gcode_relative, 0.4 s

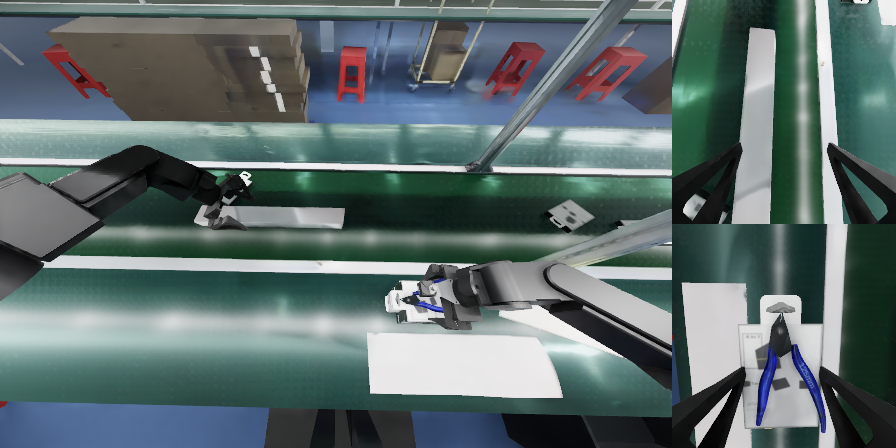R 295 -204 110, 2 33 -94, 100 -2 1, 83. L 522 277 138, 0 -58 -82, -100 -1 0, 99. Base. Camera 219 23 590, 51 0 -86, 0 -100 0

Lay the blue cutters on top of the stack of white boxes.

T1 G91 G1 X-5.3 Y2.2 Z5.5 A0.2 B2.2 C-0.7 S83.9
T2 G91 G1 X0.0 Y0.0 Z0.0 A0.0 B0.0 C0.0 S100.0
